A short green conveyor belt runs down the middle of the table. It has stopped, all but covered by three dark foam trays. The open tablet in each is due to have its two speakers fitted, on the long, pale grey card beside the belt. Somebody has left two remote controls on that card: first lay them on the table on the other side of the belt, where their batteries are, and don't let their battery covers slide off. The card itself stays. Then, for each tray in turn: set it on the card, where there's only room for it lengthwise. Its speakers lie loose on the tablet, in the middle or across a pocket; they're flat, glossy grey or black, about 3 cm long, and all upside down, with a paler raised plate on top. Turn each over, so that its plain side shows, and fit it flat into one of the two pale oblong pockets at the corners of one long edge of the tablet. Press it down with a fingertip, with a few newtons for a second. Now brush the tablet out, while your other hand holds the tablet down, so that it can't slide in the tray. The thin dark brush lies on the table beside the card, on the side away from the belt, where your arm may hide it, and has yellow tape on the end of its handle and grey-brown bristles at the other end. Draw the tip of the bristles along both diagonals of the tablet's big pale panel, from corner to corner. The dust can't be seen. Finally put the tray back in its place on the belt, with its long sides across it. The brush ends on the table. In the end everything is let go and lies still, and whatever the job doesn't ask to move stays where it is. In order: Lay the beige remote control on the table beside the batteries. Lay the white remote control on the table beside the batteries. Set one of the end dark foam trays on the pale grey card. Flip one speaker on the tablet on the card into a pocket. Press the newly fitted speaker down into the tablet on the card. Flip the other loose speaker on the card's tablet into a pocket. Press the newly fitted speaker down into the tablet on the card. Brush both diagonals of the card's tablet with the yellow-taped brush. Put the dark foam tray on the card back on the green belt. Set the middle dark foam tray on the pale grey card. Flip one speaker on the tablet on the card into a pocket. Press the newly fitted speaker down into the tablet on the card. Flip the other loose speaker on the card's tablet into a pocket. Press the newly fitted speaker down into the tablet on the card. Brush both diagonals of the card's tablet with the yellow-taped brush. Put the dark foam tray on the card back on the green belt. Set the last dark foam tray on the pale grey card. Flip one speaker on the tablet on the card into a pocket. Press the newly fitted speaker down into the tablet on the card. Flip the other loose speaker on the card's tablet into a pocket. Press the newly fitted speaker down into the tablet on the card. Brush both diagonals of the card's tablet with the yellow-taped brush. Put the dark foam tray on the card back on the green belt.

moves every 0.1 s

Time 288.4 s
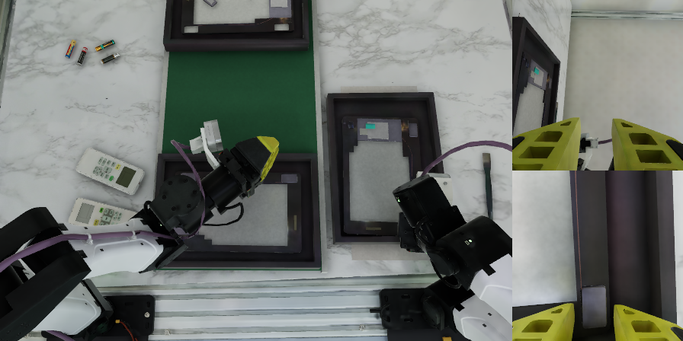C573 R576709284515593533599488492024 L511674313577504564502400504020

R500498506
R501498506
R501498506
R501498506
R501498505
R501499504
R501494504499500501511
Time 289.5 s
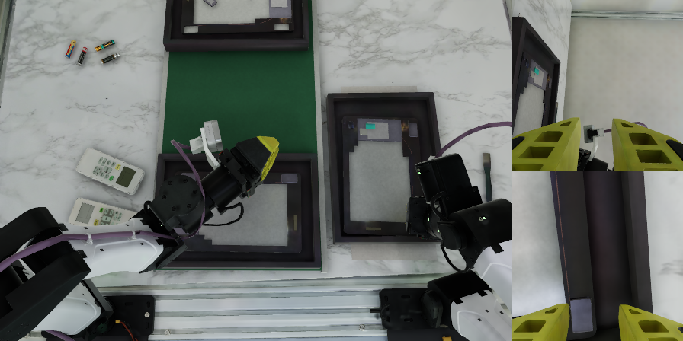C573 R579705288513595527599490488032 L511674313577504564502400504020

R495505488472490515500
R490503489481490513500
R489502489489492510500
R490500490494494507500
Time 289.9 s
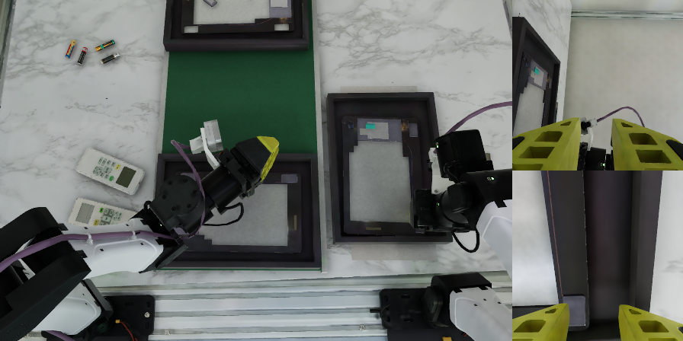C573 R580706287504600507600496495032 L511674313577504564502400504020

R492500491495497505500
R493500492496498504500
R493500492496499504500
R495500494496500503500
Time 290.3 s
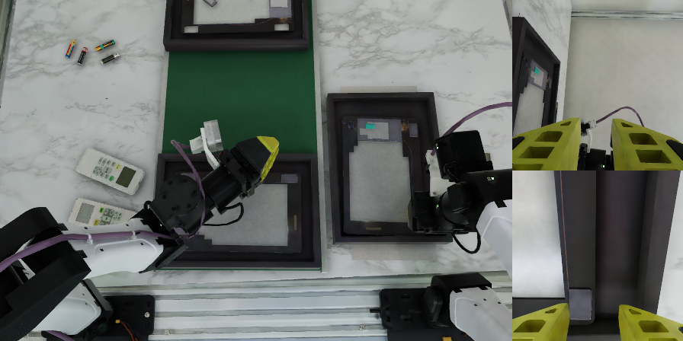C573 R579706285501600505600499497032 L511674313577504564502400504020

R497500496497500502500
R498500498
hold
hold
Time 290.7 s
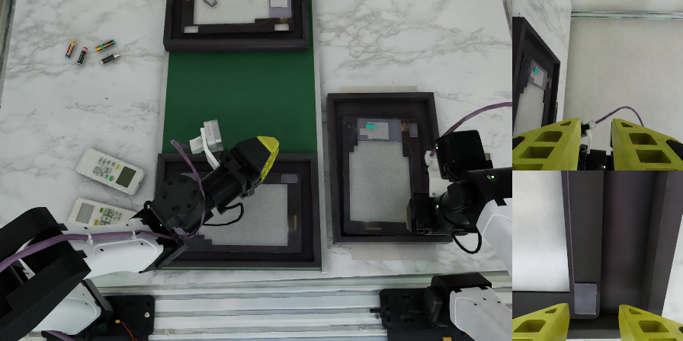C573 R578706285500600503600500498032 L511674313577504564502400504020

hold
hold
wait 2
R501500501501501500467
R501500500501501500467
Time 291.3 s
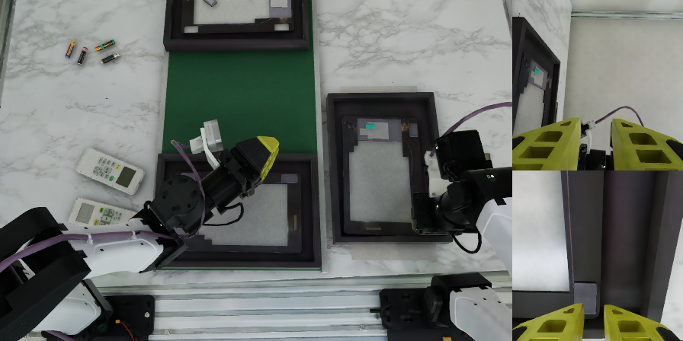C573 R578706284500600503600500498013 L511674313577504564502400504020

R500500500501500500487
hold
hold
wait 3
R498502500
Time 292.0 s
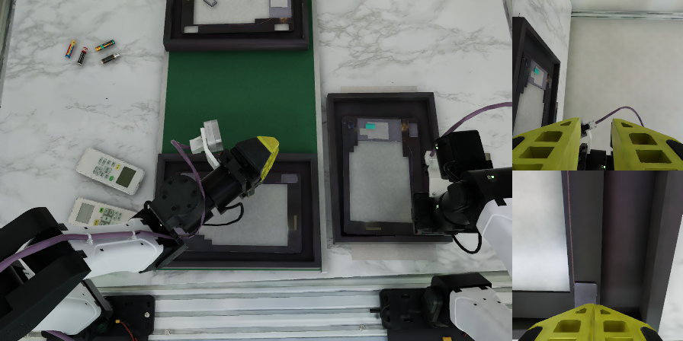C573 R578706285500600503600500498000 L511674313577504564502400504020

R497504500
R495507500
R495509500
R496511500
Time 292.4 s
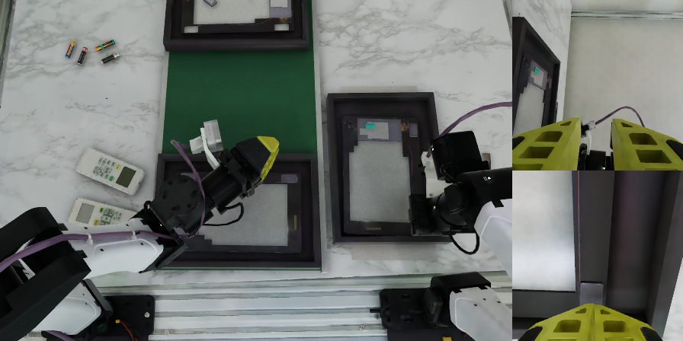C573 R577707284500600503600501499000 L511674313577504564502400504020

R498513501
R499511501
R499509501
R499507501
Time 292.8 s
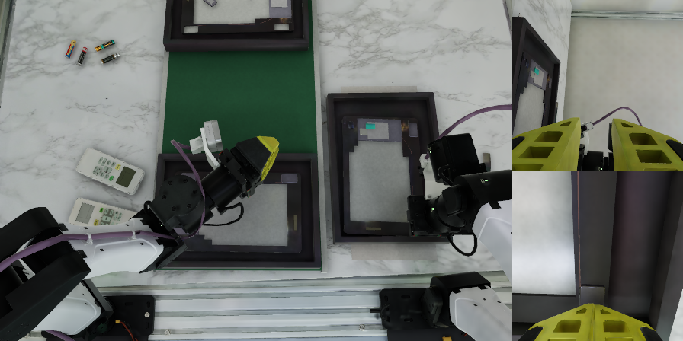C573 R577708284499600504600501499000 L511674313577504564502400504020

R499507501
R499507500
R499507500
R499506500
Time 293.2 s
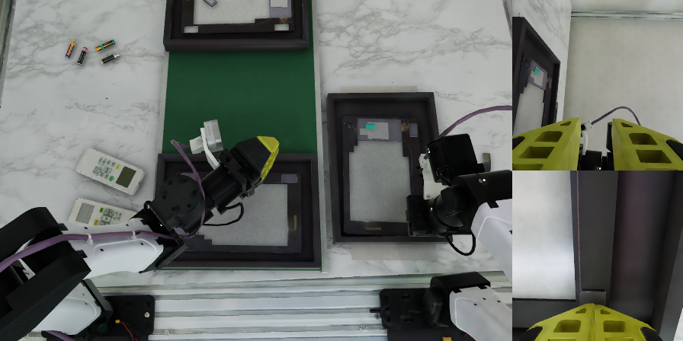C573 R577709284500600504600501498000 L511674313577504564502400504020

R499503500
R499502500
hold
hold
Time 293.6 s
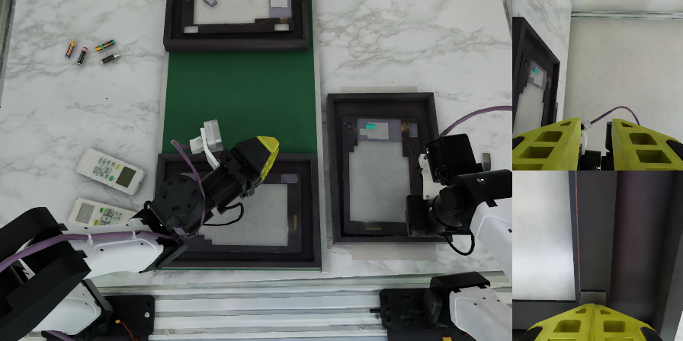C573 R577709284500600503600500498000 L511674313577504564502400504020

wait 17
R500497500
R500494500
R500486500
R500478500
R503462503502500500528
R507450504504501500528
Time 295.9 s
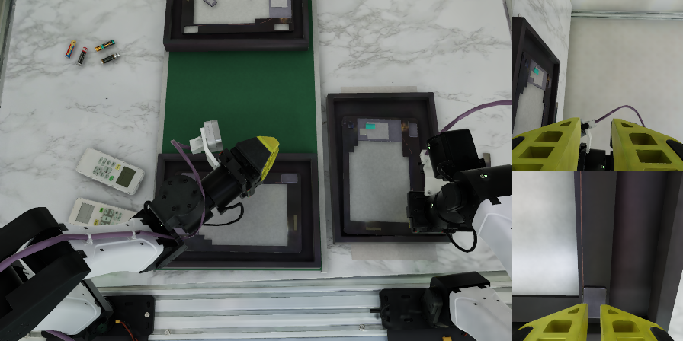C573 R576705286500600505600500497017 L511674313577504564502400504020

R529456512517502499519
R551469518527502497500
R566480523535501495500
R566487531540495493500
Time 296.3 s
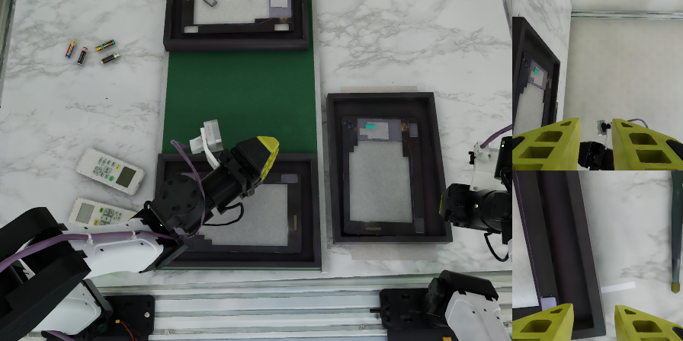C573 R592697290503596529598502482027 L511674313577504564502400504020

R564487542544491492500
R564482551548488489500
R549489549542486488500
R535498543534486487500
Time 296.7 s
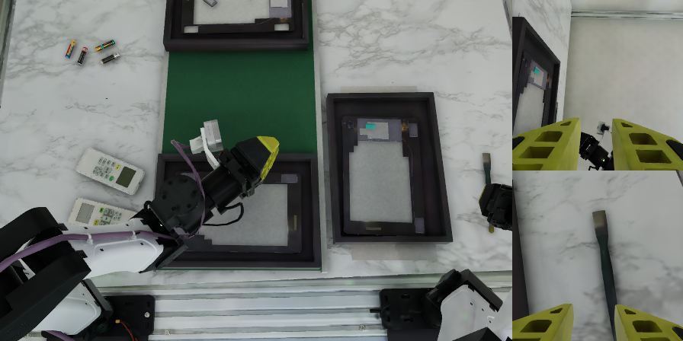C573 R610700298507582557597507478027 L511674313577504564502400504020

R518503532524487488500
R514501524518491488500
R515490519514494488500
R514485515511496489500
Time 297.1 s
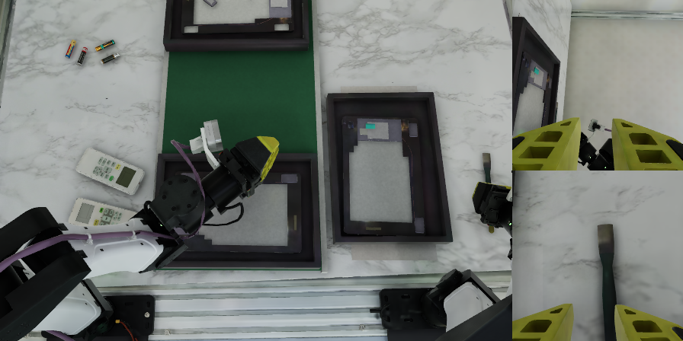C573 R611707303504573569599507488027 L511674313577504564502400504020

R512483511509497491500
R509486508507497493500
R507488506505497494500
R507489505505497494500
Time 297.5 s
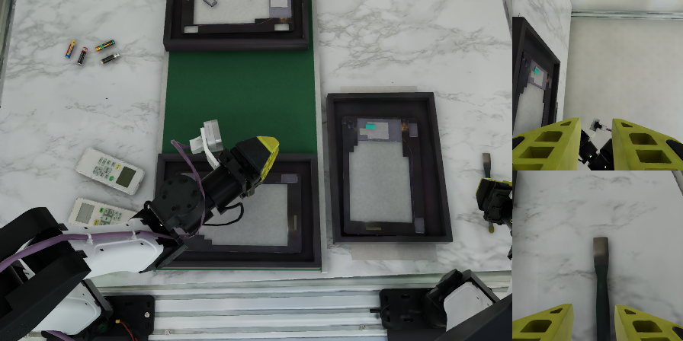C573 R612706305505570571599504489027 L511674313577504564502400504020

R506490504504498495500
R505491504503499496500
R503493503502499498500
R503494502
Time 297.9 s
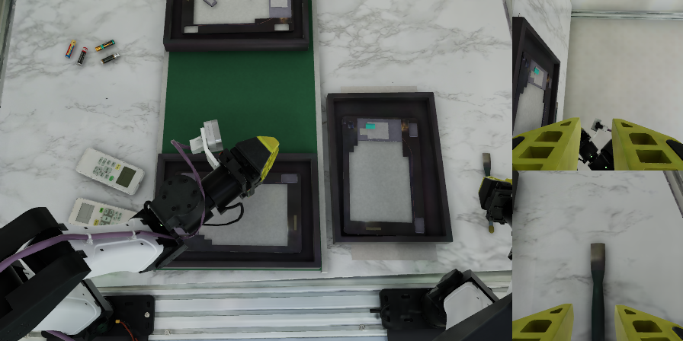C573 R613705305506568573600502491027 L511674313577504564502400504020

R503495502
R503495502
R502496502
R502496502
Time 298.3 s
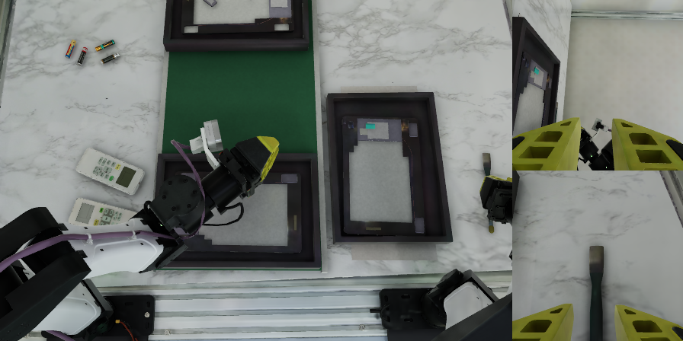C573 R614704306506568573600501491027 L511674313577504564502400504020

R501498501
hold
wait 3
R500508500
R500515501
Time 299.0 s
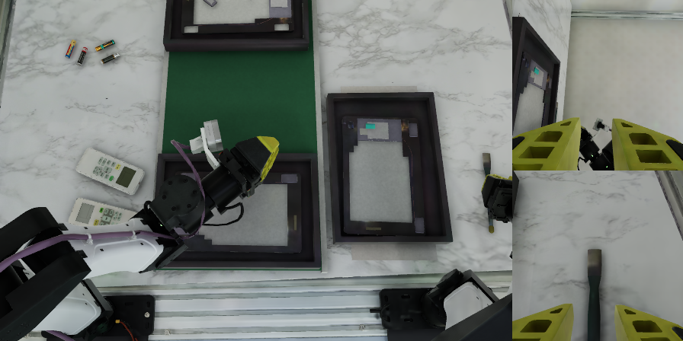C573 R614703306507567574600500491027 L511674313577504564502400504020

R500515501
R498521499
R497523498
R496524497
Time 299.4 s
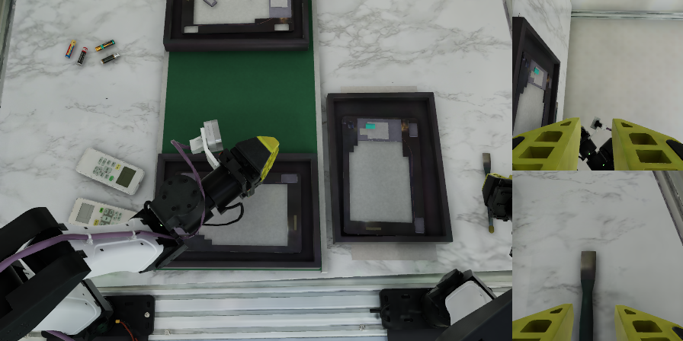C573 R616705307507566575600499491027 L511674313577504564502400504020

R496522497
R496520496
R495519496
R494519495
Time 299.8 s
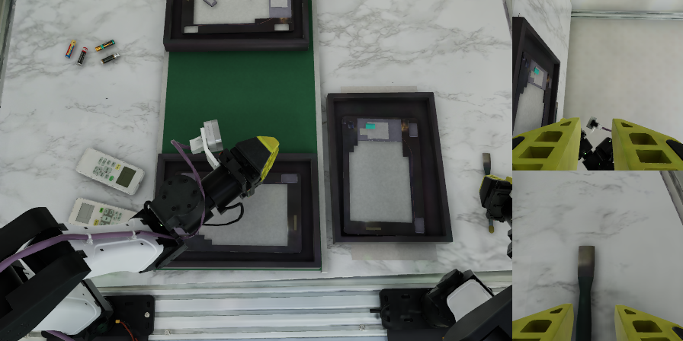C573 R616709308507566575600499491027 L511674313577504564502400504020

R494519495498501502500
R494518494498501502500
R493516494498501503500
R494514494498501503500
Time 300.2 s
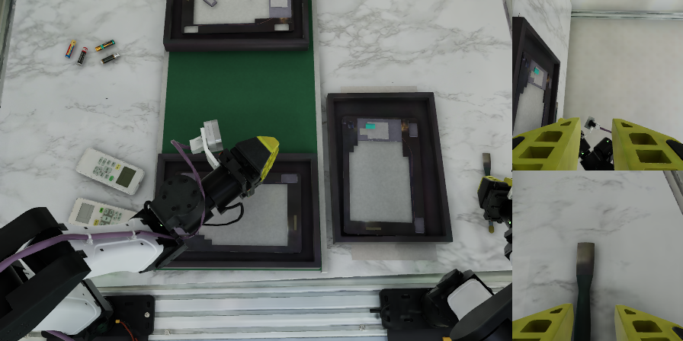C573 R616710308508566575600498491027 L511674313577504564502400504020

R493513494497501503500
R493513494497501503500
R492513493497501504500
R492513493497501504500
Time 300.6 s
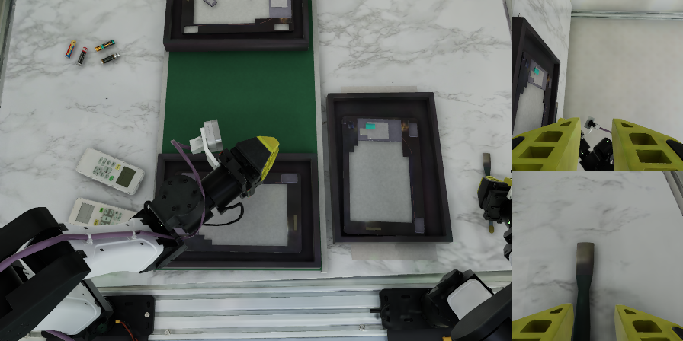C573 R616711307508566575600498491027 L511674313577504564502400504020

R493512494497501503500
R496508496498501502500
R499503499
hold
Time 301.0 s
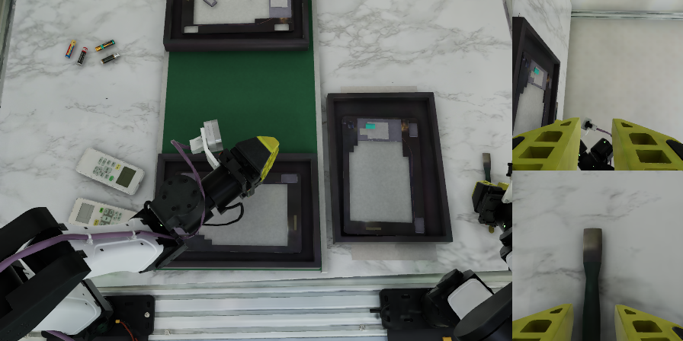C573 R614714306506567574600501491027 L511674313577504564502400504020

hold
hold
hold
R500501500500500500473 L509504494505506508480
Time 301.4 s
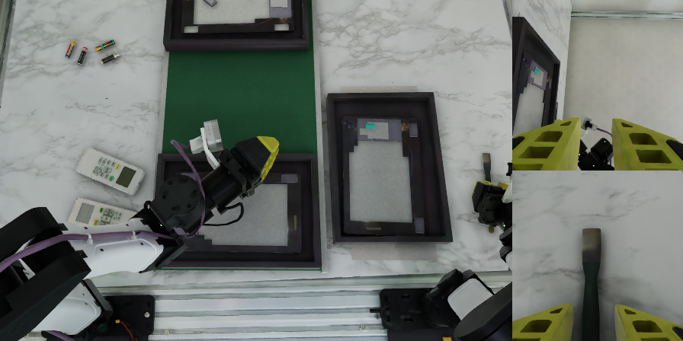C573 R614714306507568573600500490019 L511674313577504564502400503013

R500500500500500500473 L517507488511511516480
R500500500500500500489 L527512482516517525494
R500500500500500500492 L531518477518520531500
R500500500500500500492 L534522472519522535500
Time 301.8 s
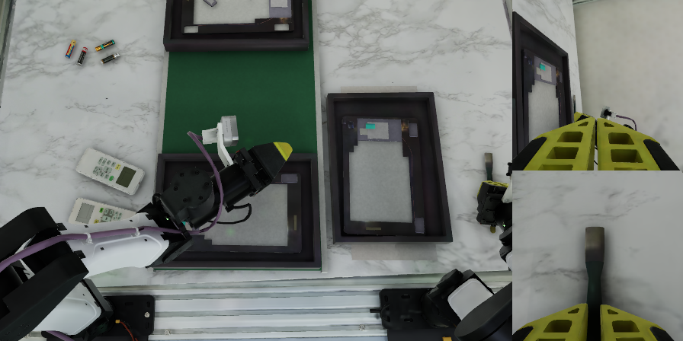C573 R614714306507568573600500490008 L516674312582509557517402490000

R500500500500500500492 L533524469519523537500
R500486500 L531523469520524538500
R500472500 L529523469520524538500
R498448501499499500492 L527524469520524538500
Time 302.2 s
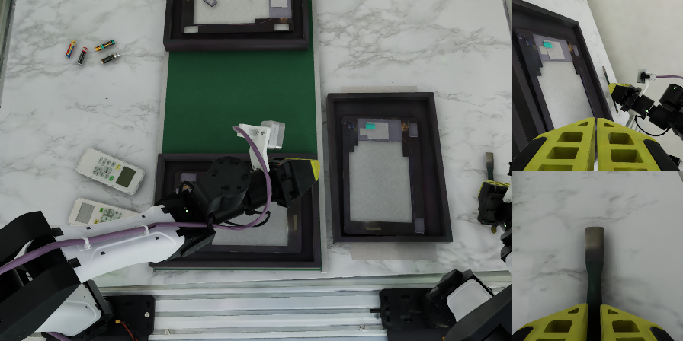C573 R614710306508567574600499490008 L529678304587529541545419462000

R496431502498497500492 L525527469519523538500
R475438503490489503492 L523532469519523540500
R453456500480482506492 L521538471519522541500
R434483498472474508492 L518543472519521543500
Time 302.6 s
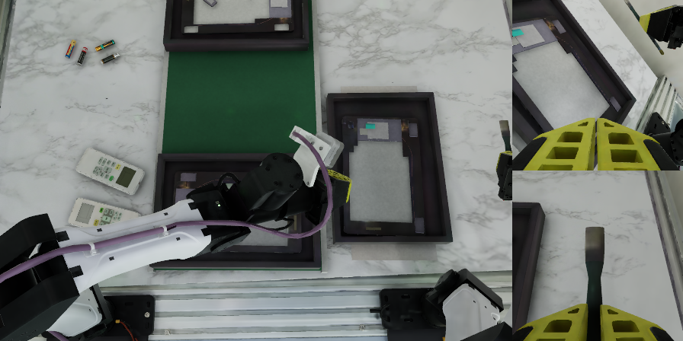C573 R609687313500568573600496504008 L541679296584547529553445435000

R430498495468472506492 L514543474519520543500
R433507493466471504492 L512541476520520543500
R437505493467471502492 L510540477521519543500
R441499495469471500492 L504546481518516539500
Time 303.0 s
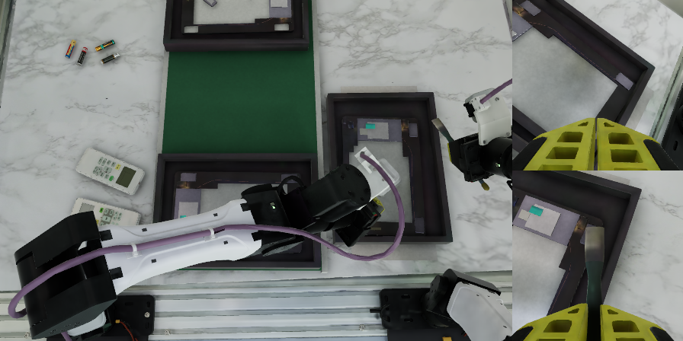C573 R585687316476586545593507537008 L553684289571566525550478416000

R443495496471471499492 L497551484515514535500
R443495496472470499492 L487552491510508527500
R444496494471469499492 L484546496506504519500
R455504491475474499492 L485530499503502512500
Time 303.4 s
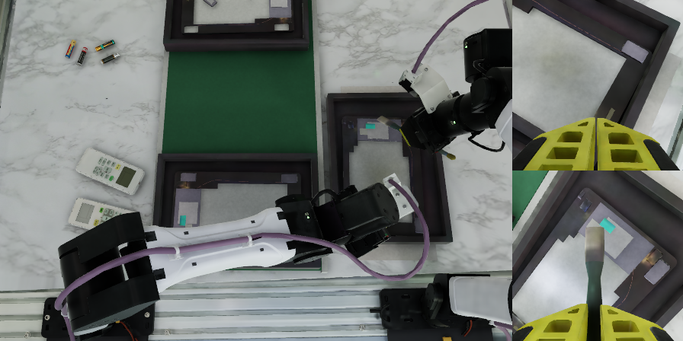C573 R565686322466593514576518562008 L554695287559577526544496410000

R467513487478479499492 L487520498502501509500
R485518481484487499492 L487518497501500508500
R495517483489492499492 L487518497500500508500
R500508486493495500492 L488518497500500508500
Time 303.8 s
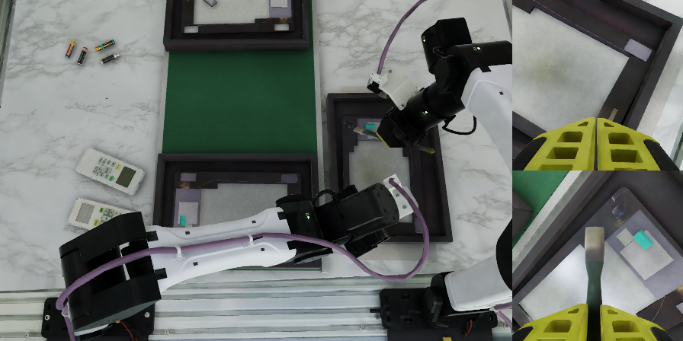C573 R559692321466594499569525568008 L554695287558577526544498410000

R501505487494496500492 L488518497500500508500
R501504488494497500492 L488518496499500507500
R501504488494497500492 L489515496499500506500
R501504488494497500492 L492510496499500504500
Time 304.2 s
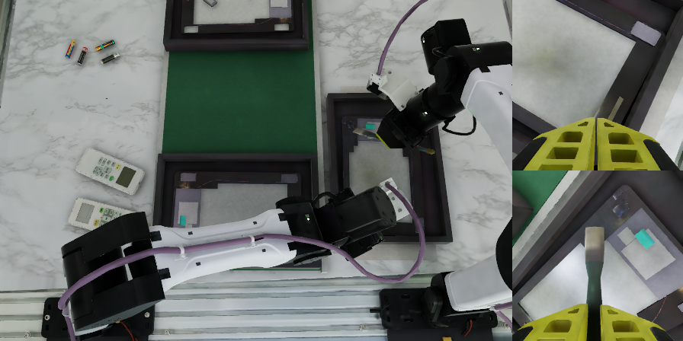C573 R559692321466594499568525568008 L551699287555579526544500410000

R501503488494497500492 L497504498
R501502488495497500492
R501501489495498500492
R501500491496499500492
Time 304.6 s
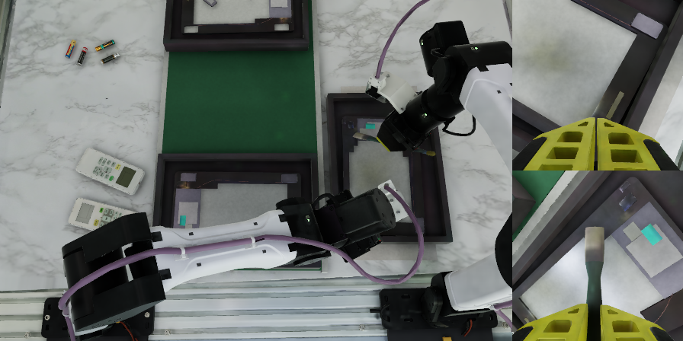C573 R559693319467594495567527570008 L550700286553580526544500410000

R501500494
R500500497
hold
hold
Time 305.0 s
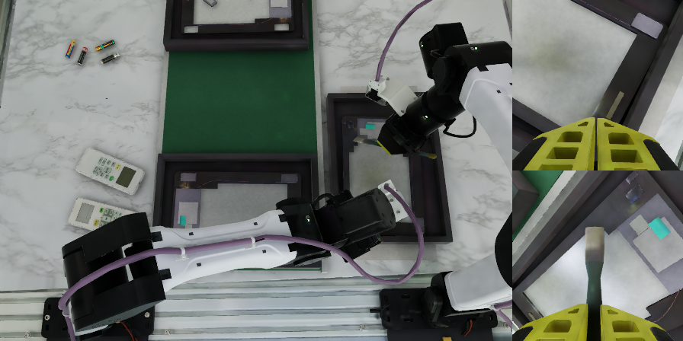C573 R559693318467594493566528569008 L550700286553581526544500410000

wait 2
R500505501 L500506500
R500511501 L501511500
R500510501 L501510500
R499511505 L504508501
R499509510505501501492 L506504501501500497500
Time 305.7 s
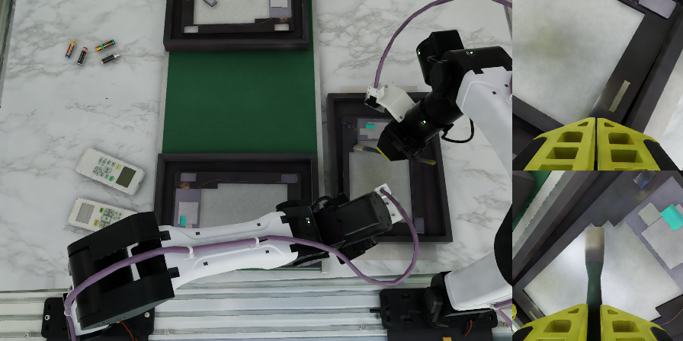C573 R559696315467594489566531568008 L549704286551582525544501410000

R499510510505500501492 L507503501501500496500
R499508510505501501492 L506503501501500496500
R499508511505500501492 L506503501501500497500
R499508511505500501492 L507503501501500497500
